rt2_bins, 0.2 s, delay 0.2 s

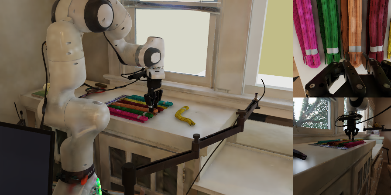R 461 -169 27, -2 2 -100, 94 -33 -2, 30. Camera -790 -459 513, 92 24 -32, 25 -97 1

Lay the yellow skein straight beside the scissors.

0 128 128 128 127 128 129 137
